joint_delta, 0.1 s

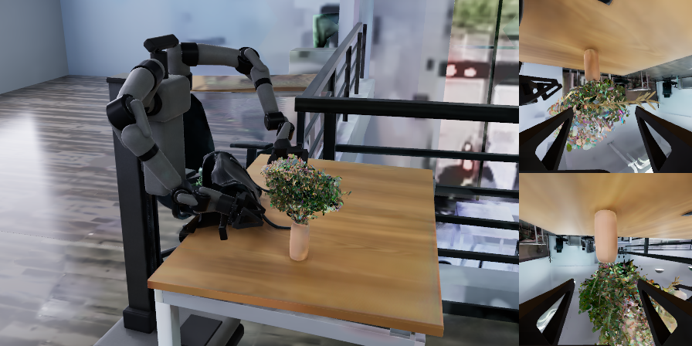R joints -58 68 -101 -97 -110 39 -15, 453 -250 134, 91 26 -32, -28 96 -1, 89. L joints -85 30 -104 -90 -94 9 1, 485 -29 200, 51 -67 -53, 80 60 1, 89. Camera 971 -1646 817, -33 88 -34, 94 35 0

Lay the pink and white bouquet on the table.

R521471518527501513492501 L481541513471498463517501
